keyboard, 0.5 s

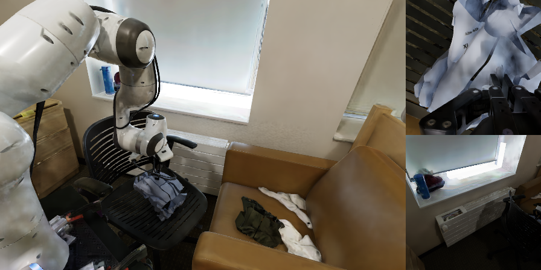R -182 672 769, -5 99 9, 6 -9 99, 9. Camera 526, 3 48 88, 100 -7 0

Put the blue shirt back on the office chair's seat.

> a22 f52 w16 x9
